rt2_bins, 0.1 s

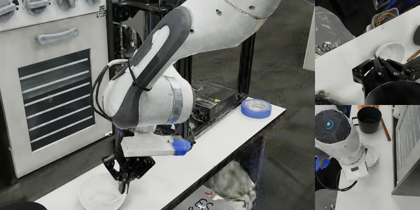R 578 2 33, 11 19 -98, 53 82 22, 5. Camera 108 548 611, 50 -74 -44, -83 -56 0

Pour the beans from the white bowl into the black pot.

0 128 128 128 128 128 128 242
